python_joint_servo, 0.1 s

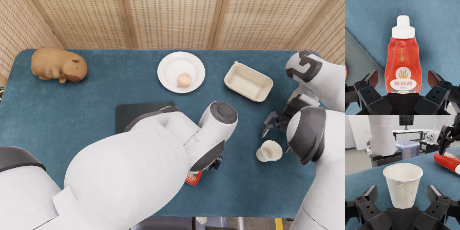R joints -14 58 -11 -81 15 63 136, 394 -370 63, -82 51 -27, 53 85 0, 85. L joints -47 17 2 -135 -7 140 -61, 312 -87 61, -19 10 -98, -42 -91 -1, 85. Camera 172 -10 876, 35 2 -94, 7 -100 0
right.servo_j([-0.248, 1.009, -0.196, -1.420, 0.269, 1.107, 2.378])
right.gripper.move(0.085)
left.servo_j([-0.828, 0.291, 0.026, -2.356, -0.116, 2.440, -1.064])
left.gripper.move(0.085)

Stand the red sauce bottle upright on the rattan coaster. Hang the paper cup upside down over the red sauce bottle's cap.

right.servo_j([-0.249, 1.035, -0.186, -1.453, 0.277, 1.104, 2.373])
left.servo_j([-0.825, 0.322, 0.021, -2.367, -0.129, 2.486, -1.052])
